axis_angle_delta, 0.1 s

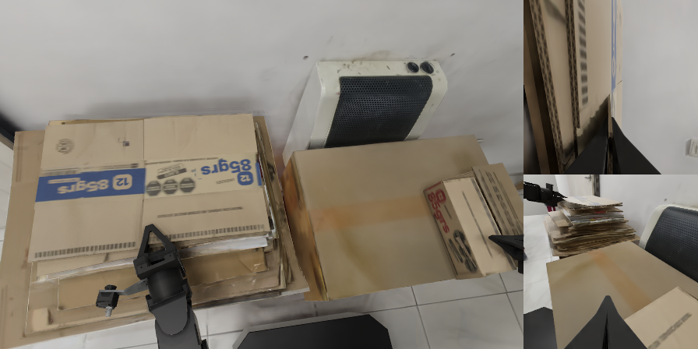R 369 -262 155, 45 87 -20, 89 -46 0, 0. L 447 452 170, 93 30 -20, 20 1 98, 2. Camera 315 322 733, 38 -15 -92, -12 -99 11

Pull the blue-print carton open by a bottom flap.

right position: 0.0 0.0 0.0; rotation: 0.21 0.27 0.94 0.1
left position: 0.0 0.1 2.7; rotation: 0.02 1.00 0.07 1.9; gripper: 0.0
